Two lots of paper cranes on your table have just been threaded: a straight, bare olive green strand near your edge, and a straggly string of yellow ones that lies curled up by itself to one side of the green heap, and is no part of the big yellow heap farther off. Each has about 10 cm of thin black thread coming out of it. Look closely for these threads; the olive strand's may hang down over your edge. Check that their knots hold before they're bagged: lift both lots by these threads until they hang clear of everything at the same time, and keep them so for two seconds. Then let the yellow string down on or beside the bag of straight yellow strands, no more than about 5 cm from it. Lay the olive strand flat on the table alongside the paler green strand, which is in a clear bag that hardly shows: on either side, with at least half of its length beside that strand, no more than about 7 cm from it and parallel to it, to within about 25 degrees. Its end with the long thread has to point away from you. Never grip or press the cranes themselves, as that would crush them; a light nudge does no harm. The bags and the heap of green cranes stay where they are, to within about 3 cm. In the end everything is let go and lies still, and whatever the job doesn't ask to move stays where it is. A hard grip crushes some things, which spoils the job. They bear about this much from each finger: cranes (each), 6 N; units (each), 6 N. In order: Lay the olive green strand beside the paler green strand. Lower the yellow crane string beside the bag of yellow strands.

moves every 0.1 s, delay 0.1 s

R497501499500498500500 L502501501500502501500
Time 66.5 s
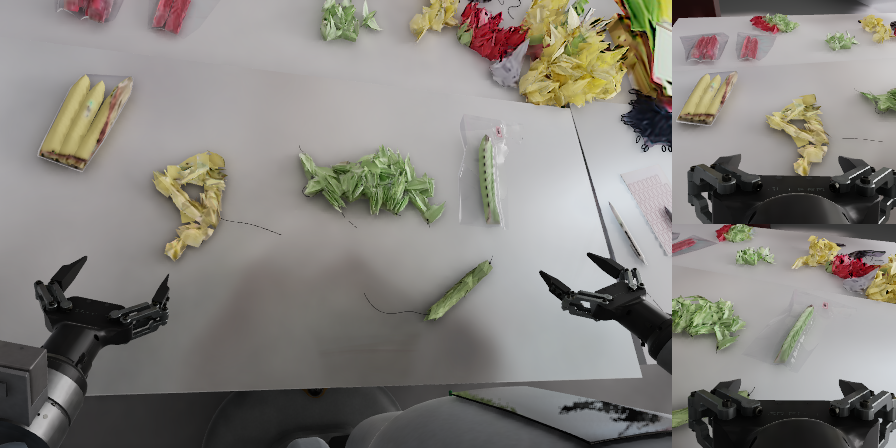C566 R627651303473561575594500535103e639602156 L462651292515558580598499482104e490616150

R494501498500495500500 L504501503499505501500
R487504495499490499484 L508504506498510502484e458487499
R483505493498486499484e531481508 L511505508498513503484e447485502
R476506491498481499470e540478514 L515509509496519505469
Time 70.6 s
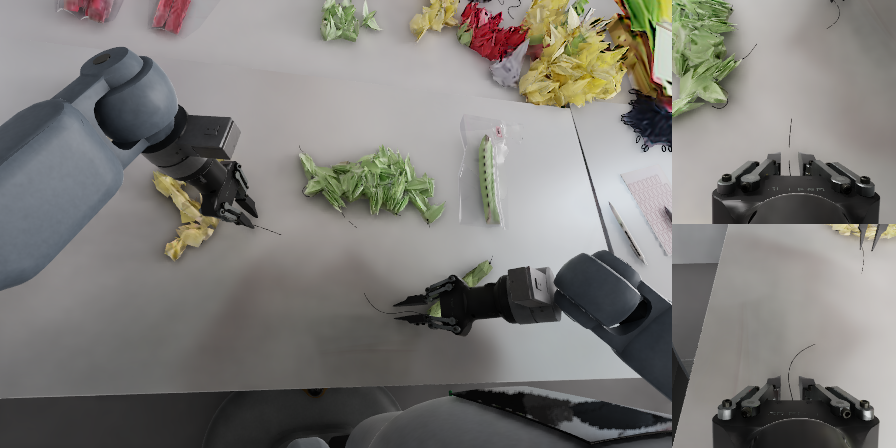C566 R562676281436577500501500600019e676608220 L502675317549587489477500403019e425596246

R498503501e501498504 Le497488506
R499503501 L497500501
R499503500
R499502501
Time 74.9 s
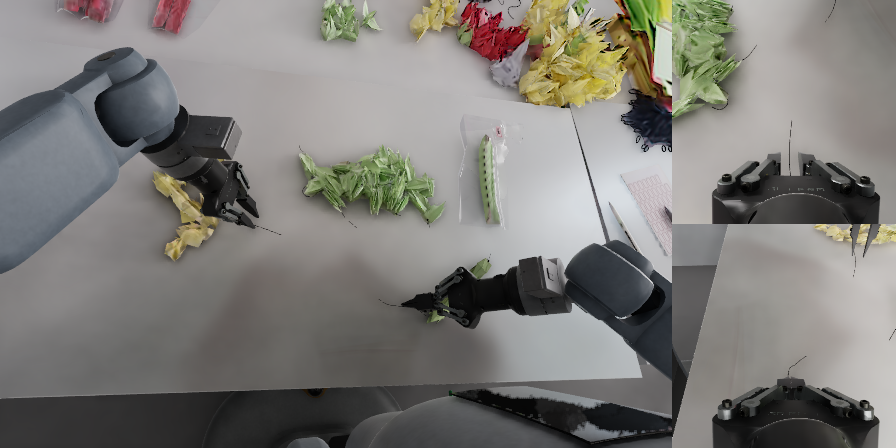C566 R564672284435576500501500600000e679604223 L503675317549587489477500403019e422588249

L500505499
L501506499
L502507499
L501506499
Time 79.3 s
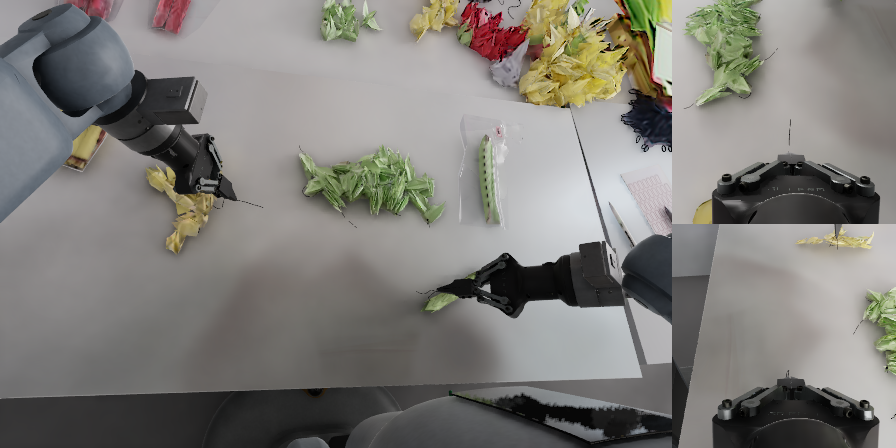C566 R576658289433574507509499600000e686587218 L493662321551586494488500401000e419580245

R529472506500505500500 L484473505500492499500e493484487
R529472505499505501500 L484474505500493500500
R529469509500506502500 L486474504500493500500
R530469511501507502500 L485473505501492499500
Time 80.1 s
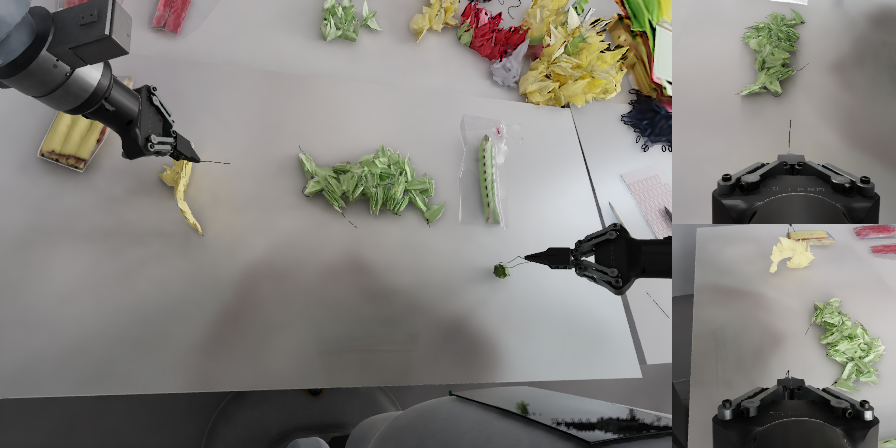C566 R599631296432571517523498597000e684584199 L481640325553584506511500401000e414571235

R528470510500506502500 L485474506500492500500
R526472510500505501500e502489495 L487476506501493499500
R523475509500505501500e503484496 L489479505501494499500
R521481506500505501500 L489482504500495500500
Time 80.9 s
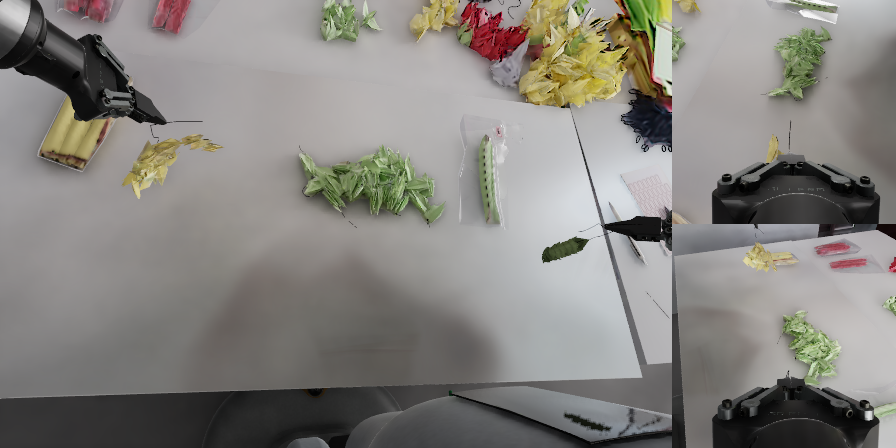C566 R614612301431568526534499594000e683580196 L472624329553584514526500404000e413567230

R505499501 L499498501e499494498
R502500500 Le499494499
hold
hold
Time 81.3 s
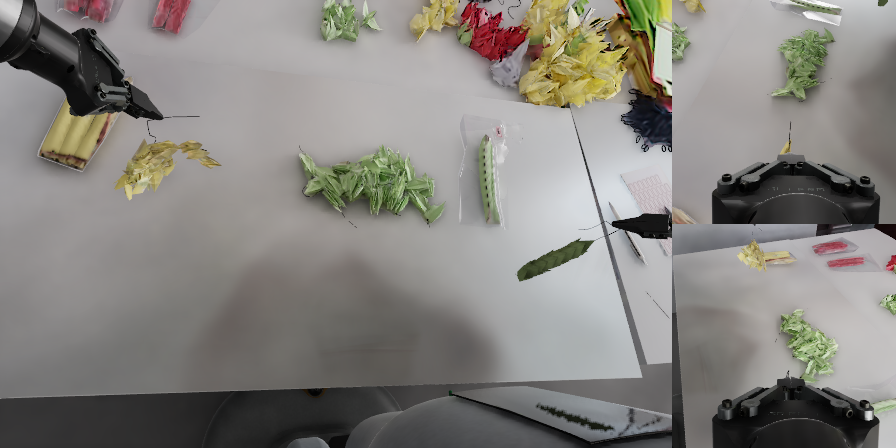C566 R616611302432568526535499594000e684578196 L471623329552584515528500404000e413566230

hold
hold
hold
hold
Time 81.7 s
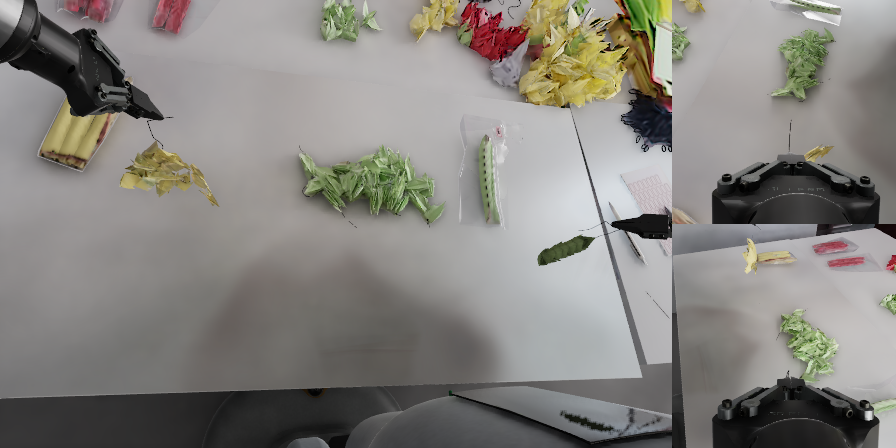C566 R616611302432568526535499594000e684578196 L471623329552584515528500404000e413566230

hold
hold
hold
hold
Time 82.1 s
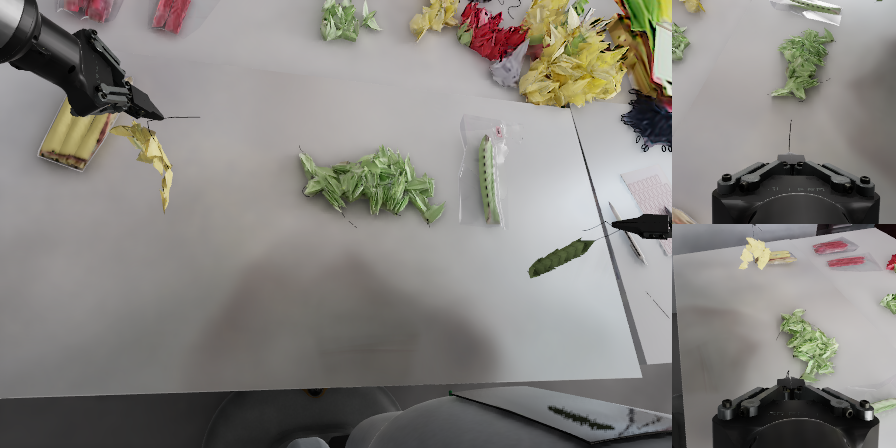C566 R616611302432568526535500594000e684578196 L471623329552584515528500404000e413566230

hold
hold
hold
hold
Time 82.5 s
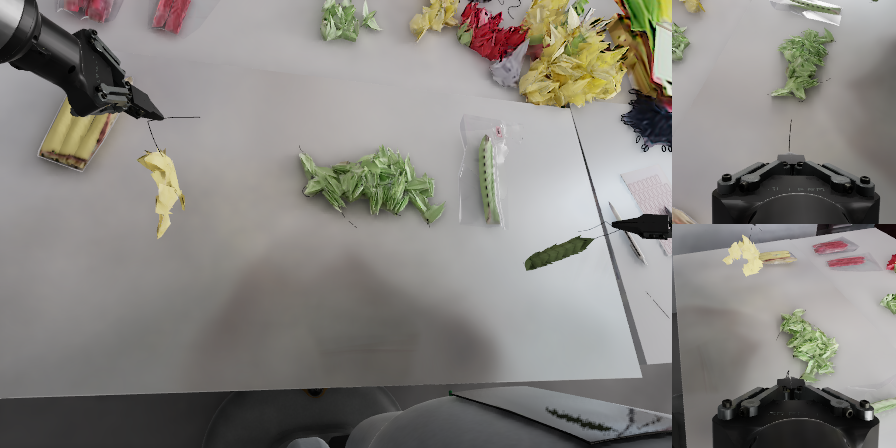C566 R616611302432568526535500594000e684578196 L471623329552584515528500404000e413566230

hold
hold
hold
hold
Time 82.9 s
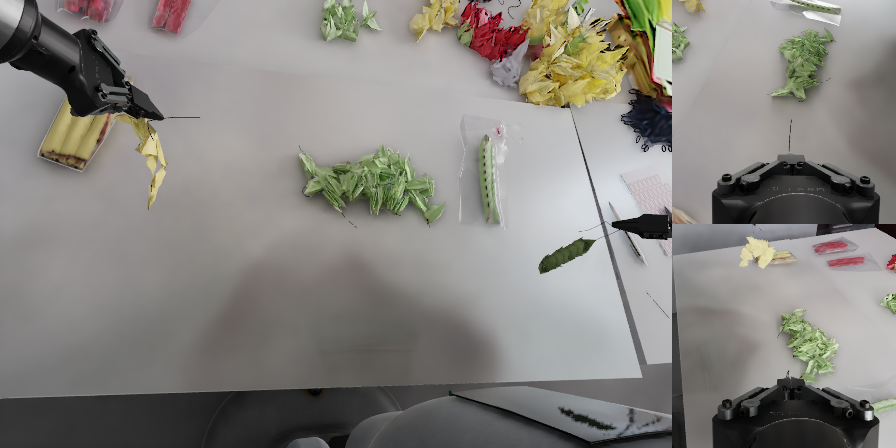C566 R616611302432568526535500594000e684578196 L471623329552584515528500404000e413566230

hold
hold
hold
hold
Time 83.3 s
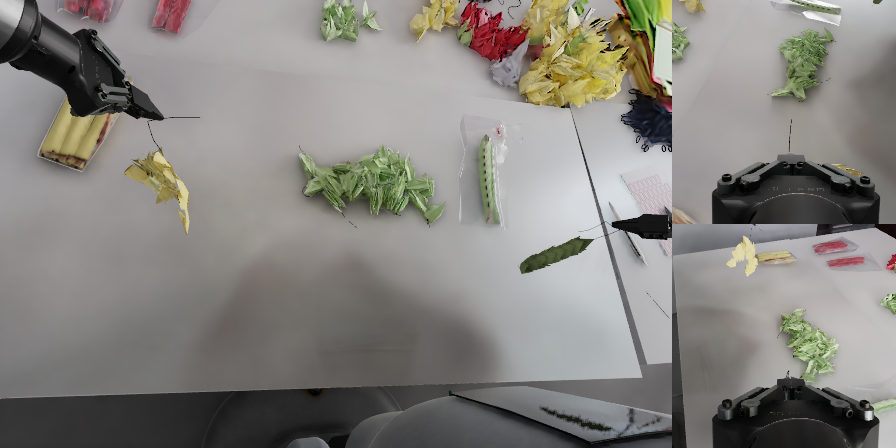C566 R616611302432568526535500594000e684578196 L471623329552584515528500404000e413566230

hold
hold
hold
hold
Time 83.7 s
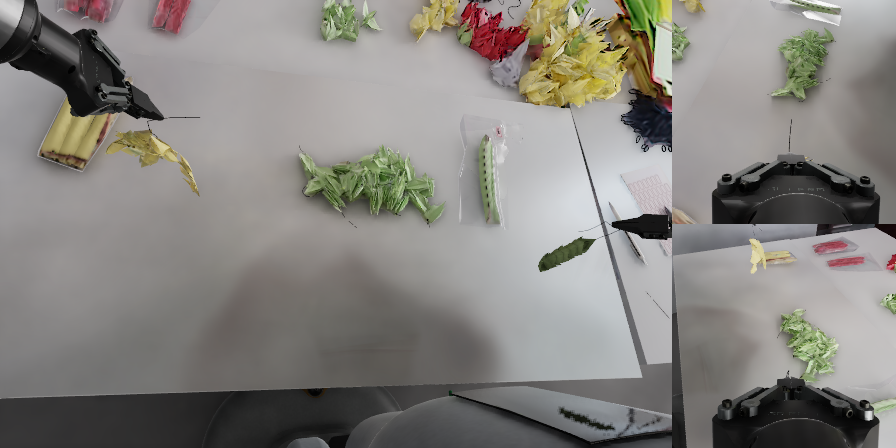C566 R616611302432568526535500594000e684578196 L471623329552584515528500404000e413566230

hold
hold
hold
hold
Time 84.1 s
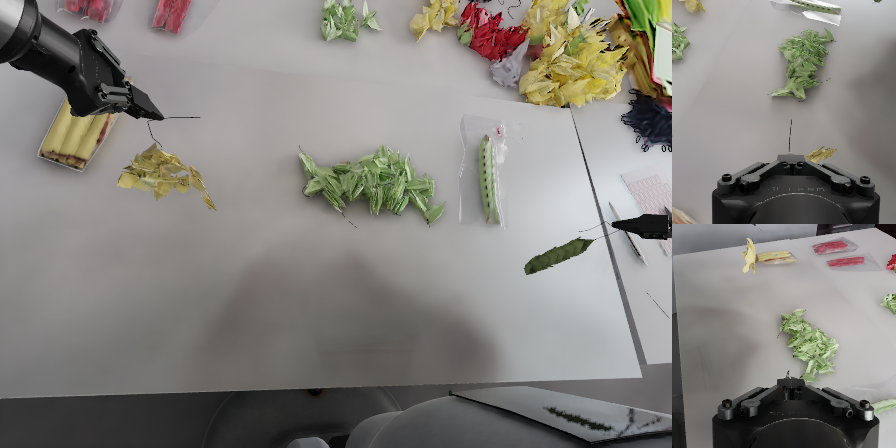C566 R616611302432568526535500594000e684578195 L471623329552584515528500404000e413566229

R503501498 L497500500
R505502497 L494500500
R508505498501501500500 L488500500500498499500
R509506498e499487490 L483500499500496499500
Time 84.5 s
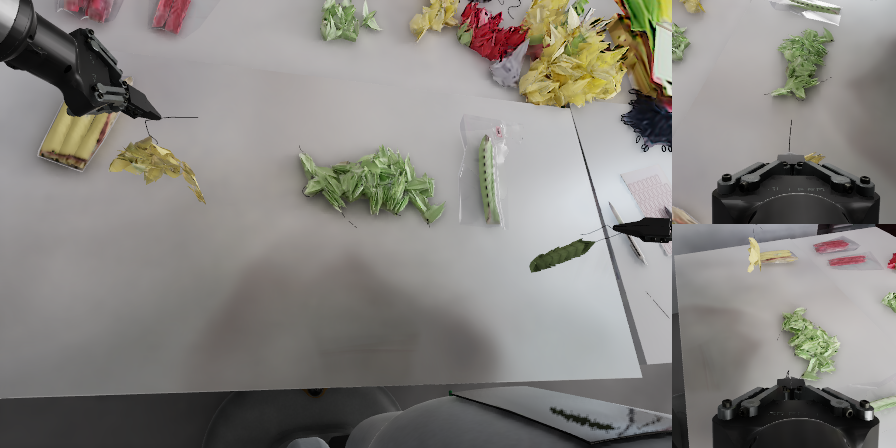C566 R617612301431568526535500594000e683578194 L470623329553584515528500404000e413566229

R509510500500501500500e501482492 L475501499500495499500
R510513502 L472501499500495499500
R510515506499502500500 L465501498500494499500
R510517509 L462501497500494498500
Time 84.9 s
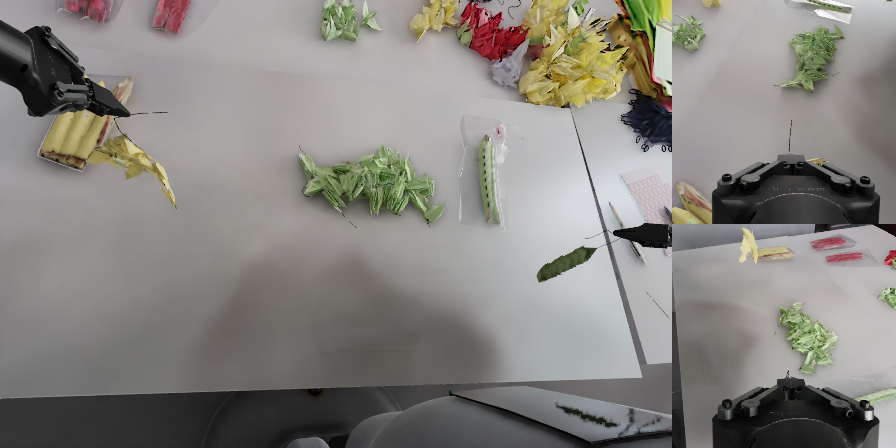C566 R620616301432568527536500593000e683574192 L460623329553583519534500406000e412565224

R507516515 L460502499500493498500
R505515520500501499500e508488517 L461504500500493498500
R503514523e509488520 L465505502500493498500
R503514523500501500500 L467507505500493499500
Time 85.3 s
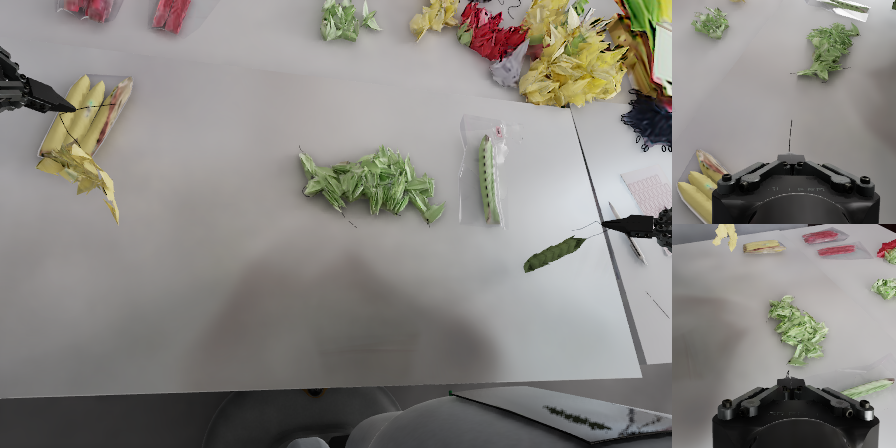C566 R623623307432568528538500593000e686571197 L445623329553581525542500409000e412564220

R503511525 L473509508501493499500
R503509527501502500500 L476510510501493498500
R503508528 L480512513500494498500
R503508527 L484513517500494499500
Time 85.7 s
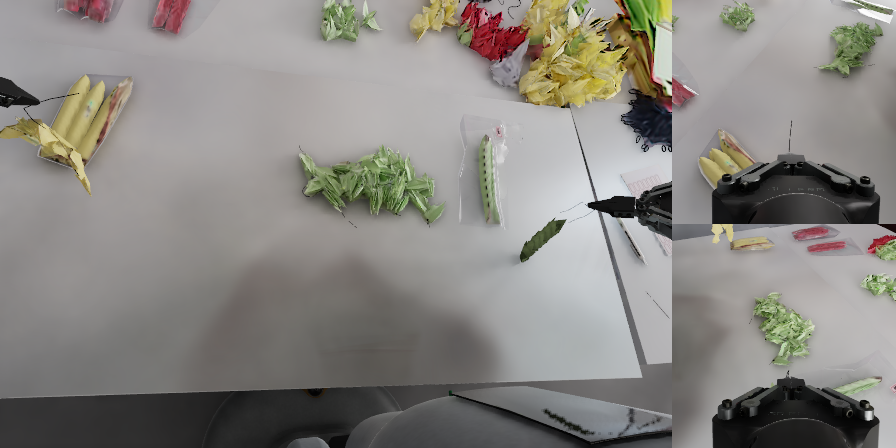C566 R624628317432568529539500592000e689567207 L434626332552579531550501414000e412564220

R503507528 L488514518500495498500
R503508528500501499500 L488513518500495498500
R503509528 L489513520501494498500
R503509528500502500500 L492512521501494498500
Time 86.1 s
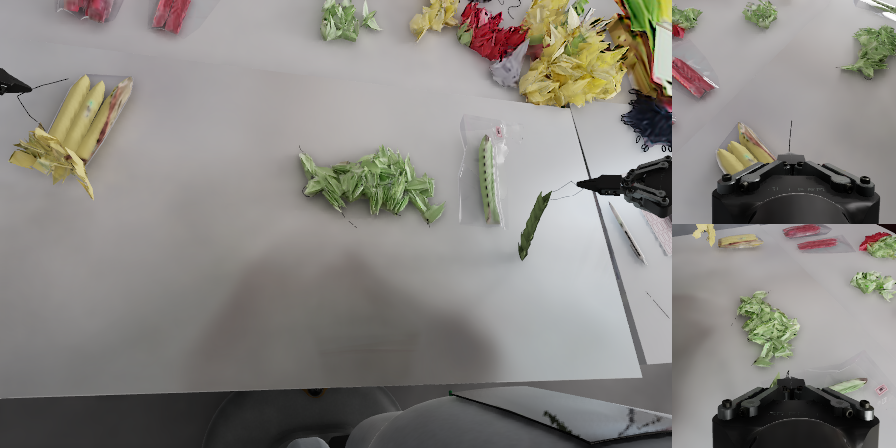C566 R624631328433568529540500592000e690564219 L430631340552578536557500418000e412566225

R504511527 L493514520500495499500
R504512526 L495513521501495499500
R504513526 L497513521501495498500
R504513525500502499500 L498514520500495498500
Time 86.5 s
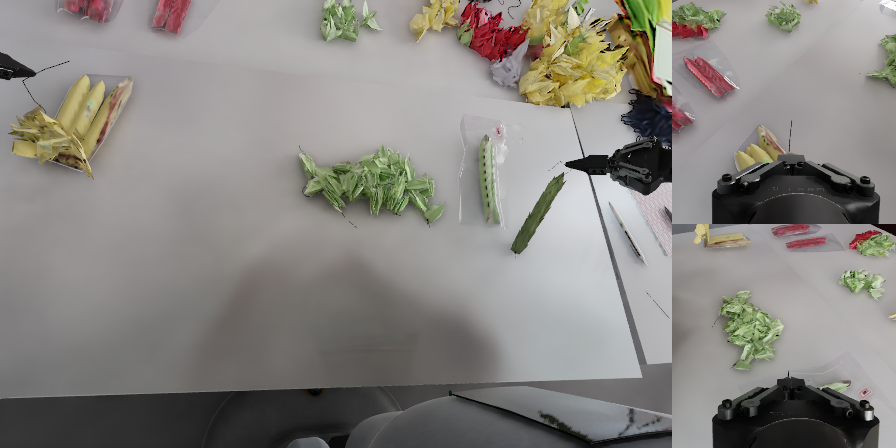C566 R625635339433568530541500591000e690559231 L427635349551576541562501422000e413569231

R505514525 L501515521501495498500
R503514524 L502515520501495498500
R504516524 L504516518500496499500
R504517524500502500500 L505515519500496499500
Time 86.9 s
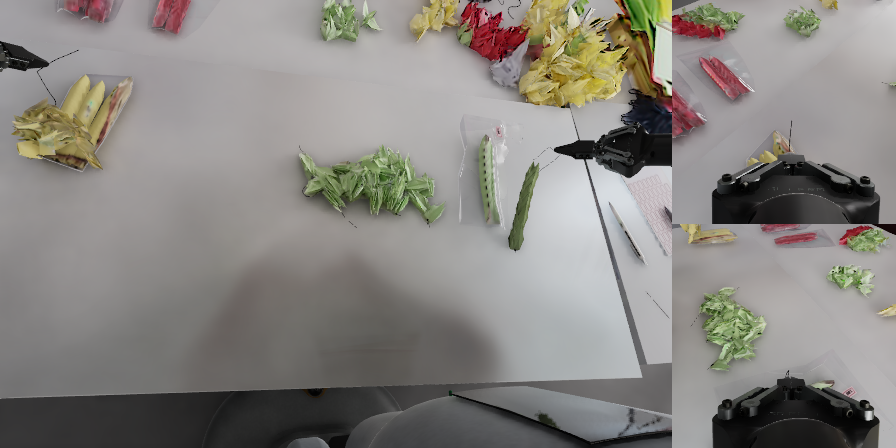C566 R625640349434568531542500591000e689556243 L428640358550574546568500426000e415572236

R504518523 L508515518501495498500
R504519521 L509516517501495498500
R504520521501501499500 L511517515500495499500
R504521520 L513516516501495499500
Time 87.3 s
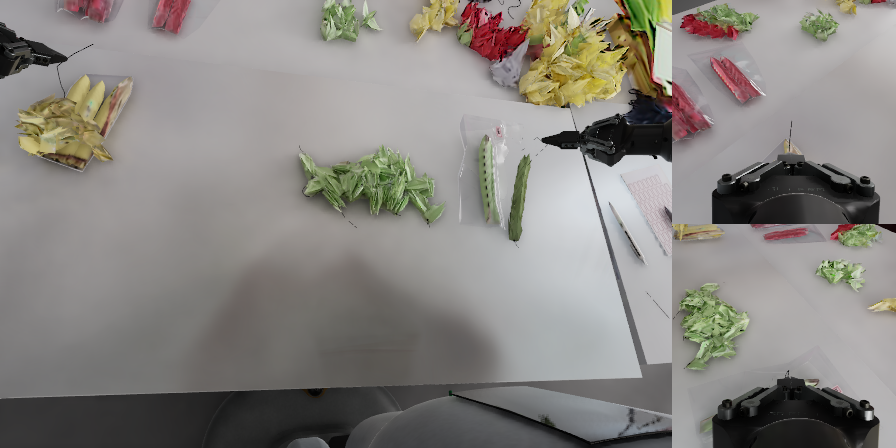C566 R626647358434568532544500590000e686556254 L431646365548572551573500431000e416575240

R503523517500502499500 L515515514501496498500
R504523516 L517516513501496498500
R503524513 L518515513501496499500
R503524513 L519515511500496499500e504514503
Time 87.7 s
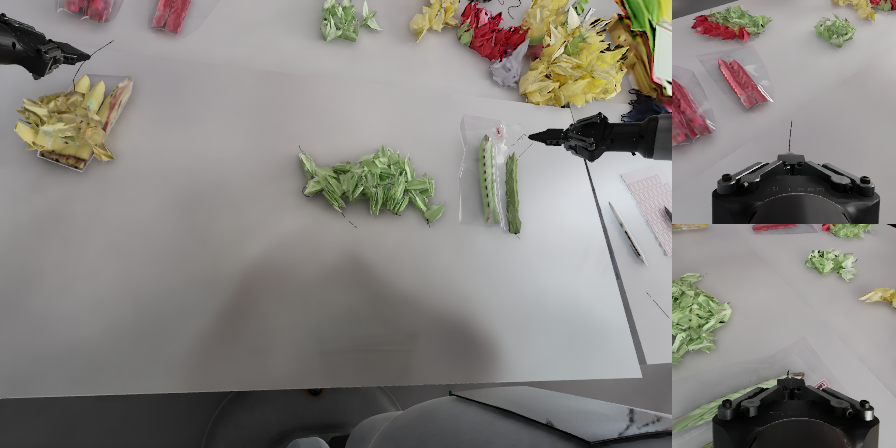C566 R627656365435568533545500589000e682558263 L436652372545570556578501437000e417578242

R503522510500501500500 L518512509501496498500e504514502
R503520508 L516511507501497498500
R502516506 L513509505500498499500
R500512505 L513506505500498499500
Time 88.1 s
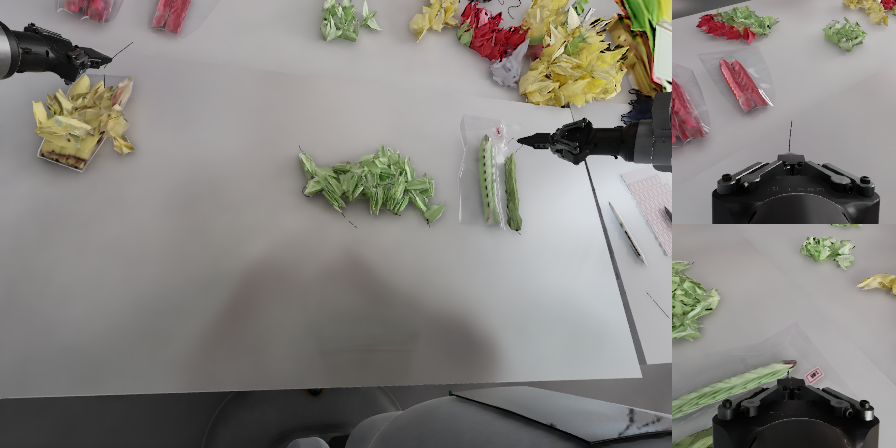C566 R627665368435568534546500589000e679561269 L442656376543568559581500441000e418582243

R500507504500501500500 L509504503
R500505503 L506504501
R500502503 L503502501
R499500502e498496504 L502502500
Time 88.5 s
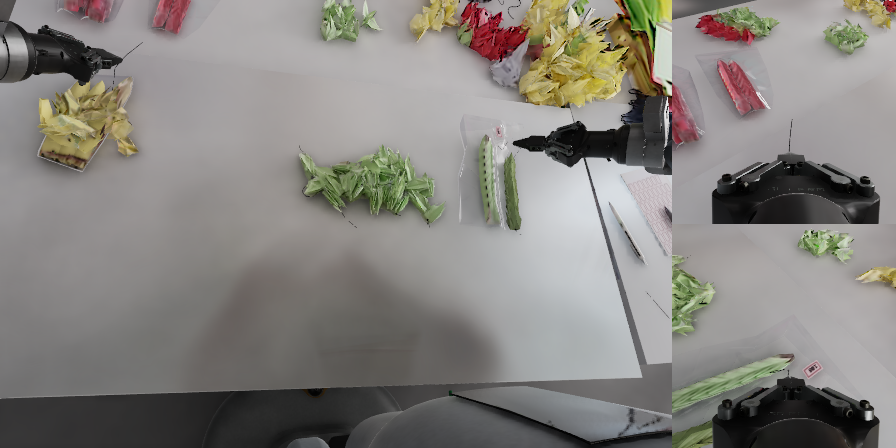C566 R628668368435568534547501588000e677562271 L445657377543568560582500442000e419583244

R499498502e498495503 L501502500
R499498502 L501502500
R498497502 L501502500
R498498502
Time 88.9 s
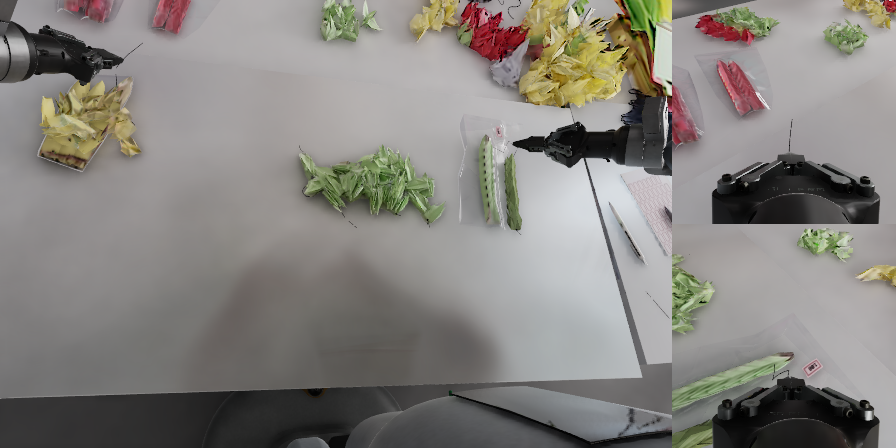C566 R628669369435568534547501588000e677562272 L445657377543568560582500442000e419583244

R499498501
R499499501
hold
hold
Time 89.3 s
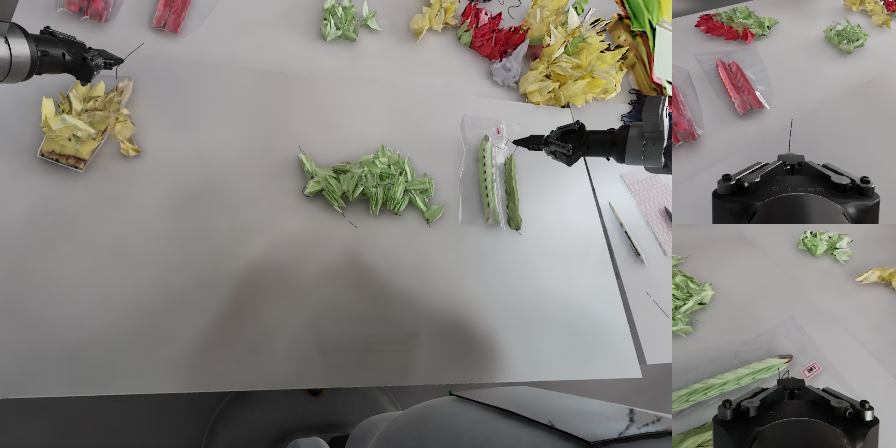C566 R628668369435568534547500588000e677562272 L445658377543568560582499442000e419583244

hold
hold
hold
hold
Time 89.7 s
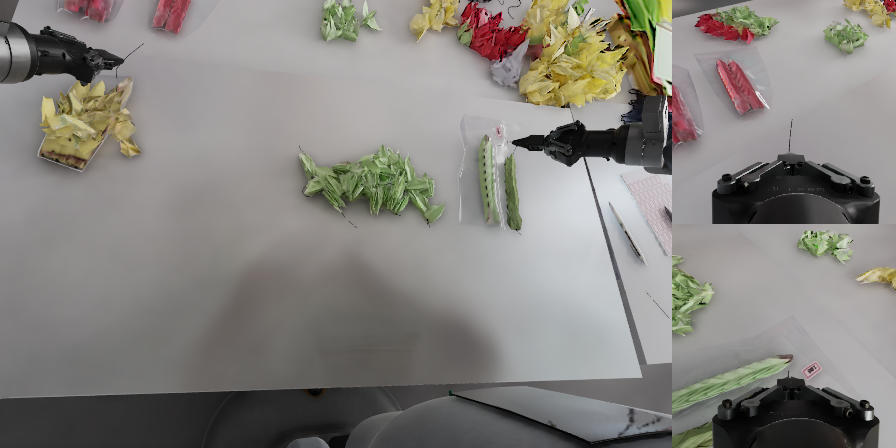C566 R627668369435568534547500588000e677562272 L445658377543568560582499442000e419583244

hold
hold
hold
hold
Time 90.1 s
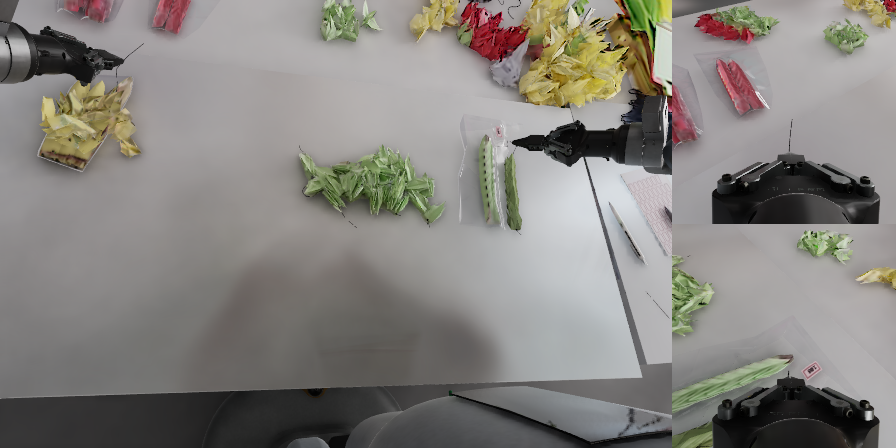C566 R627668369435568534547500588000e677562272 L445658377543568560582499442000e419583244

hold
hold
hold
hold
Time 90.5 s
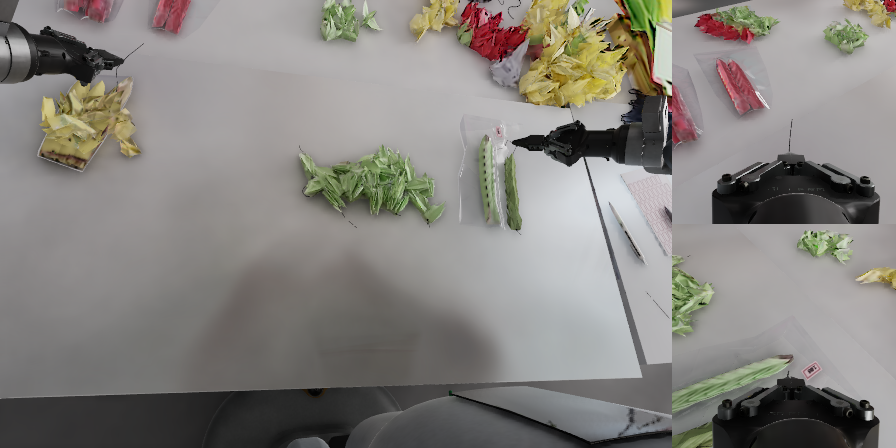C566 R627668369435568534547500588000e677562272 L445658377543568560582499442000e419583244

hold
hold
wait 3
R500500500500500500536 L500500500500499500536
R500500500500500500536 L500500500500499500536
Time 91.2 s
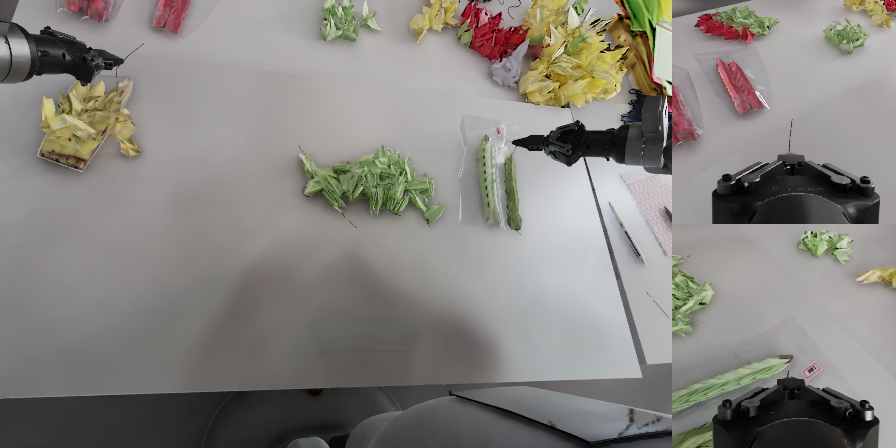C566 R627668369435568534547500588004e677562272 L445658377542568560582499443004e419583244

R500500500500500500528 L501499499500500500529
R500500500500500500510 L499499500500500500510
hold
hold
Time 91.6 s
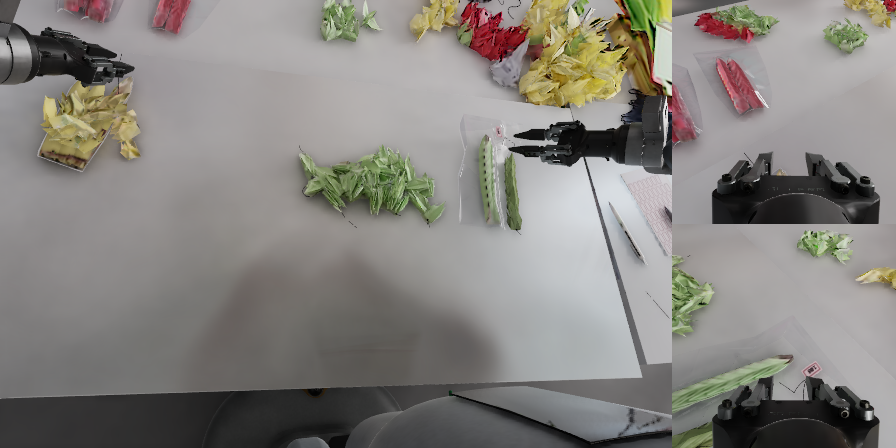C566 R627668369435568534547500588035e677562272 L445658377542568560582499443036e419583244

hold
hold
R502496499 L499496498
R505493498 L498493496
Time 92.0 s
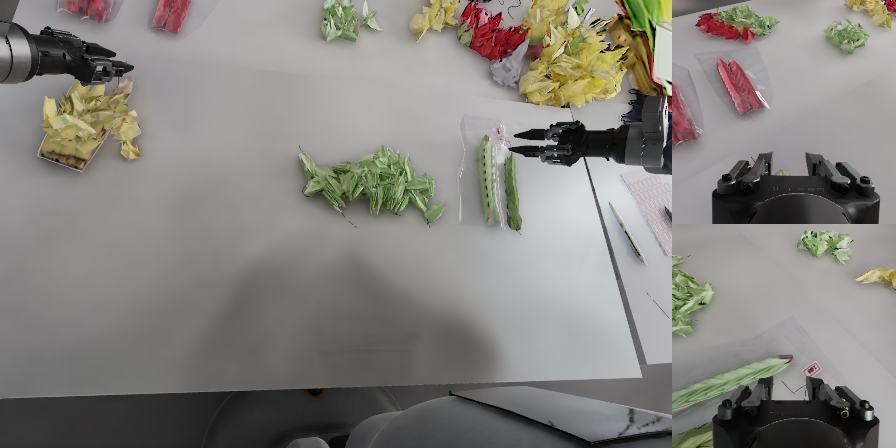C566 R627668369435568534547500588035e677561272 L445658377542568560582499443036e419583243

R511486495500500500509 L494486492501500500509
R514481492500500500509 L493479489501500500509
R520476489501501501517 L485476483501500500515
R524474484501500502513 L481476481501501499511
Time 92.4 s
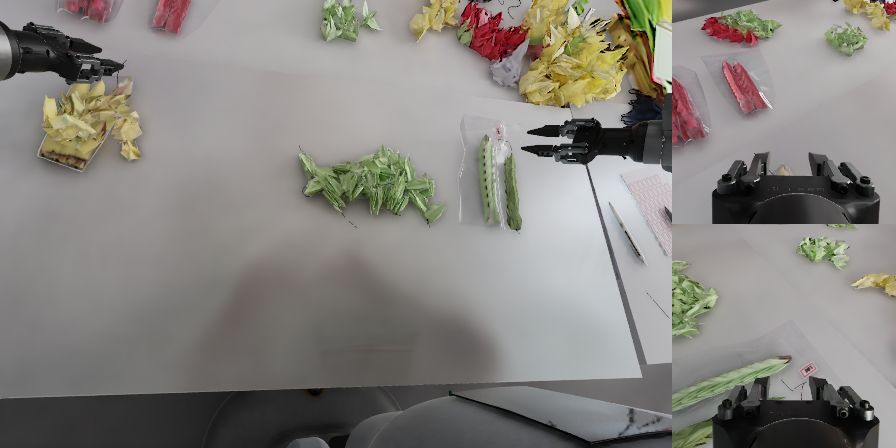C566 R632662367435568535547500588044e680559267 L441652373542568560582500443044e417580239

R532476478502500504521 L470481478503500498517
R536476476503500505516 L463485477504500497512
R537481475503501506521 L455493473504500497517
R534483479503501506514 L451493474504499497512
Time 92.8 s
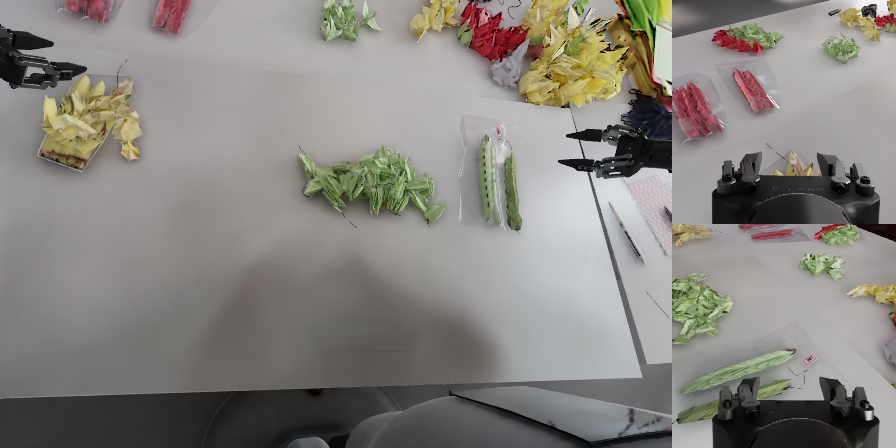C566 R644652357430562536546500589068e685558255 L429644364545563563582500442063e414575230

R525490485502501504512 L453496475503499497515
R518494490501501502506 L458495479504499498510
R508497495 L470498485502499499508
R504500499 L480499489501499499500e500504495
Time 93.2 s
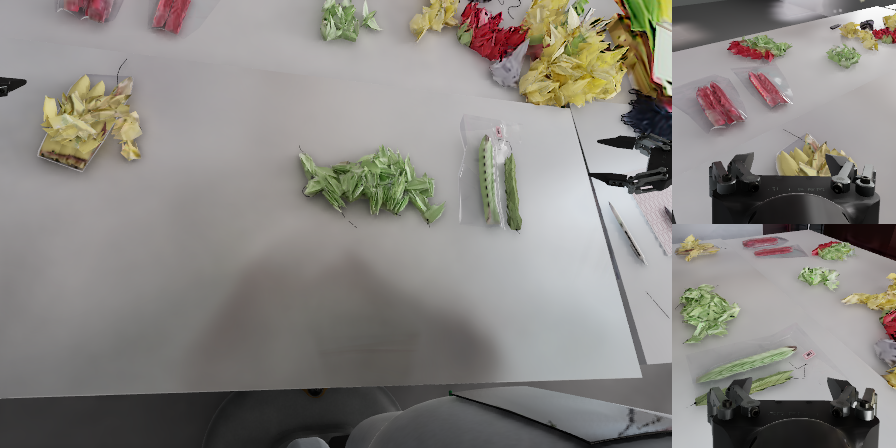C566 R652648352428557538547500588081e687558249 L413641355547558566582500442080e413573225

L492500496e501506498
L497502498
L502502500
hold
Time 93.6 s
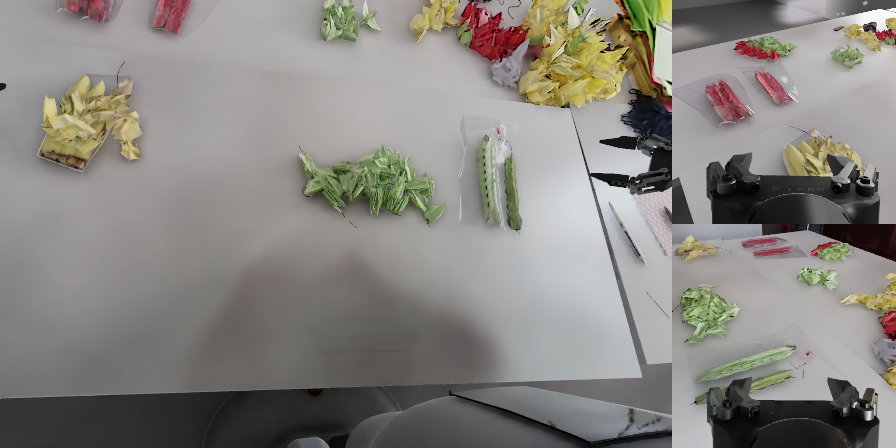C566 R653647352427557538547500588082e687558248 L409641353547557567582500443082e413574224

hold
hold
hold
hold
